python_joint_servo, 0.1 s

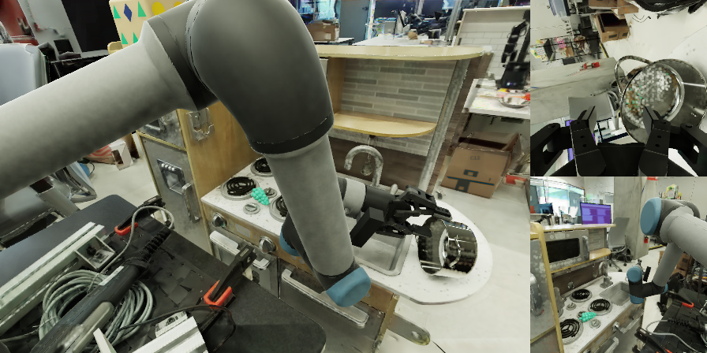R joints -207 -18 90 -233 -124 111, 666 -347 136, 44 -86 -27, 3 31 -95, 53. Camera 163 -341 514, 64 55 -54, 62 -78 -5
arm.servo_j([-3.616, -0.308, 1.568, -4.072, -2.168, 1.932])
arm.gripper.move(0.053)

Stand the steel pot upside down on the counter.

arm.servo_j([-3.626, -0.541, 1.731, -3.725, -2.098, 2.041])
arm.gripper.move(0.085)
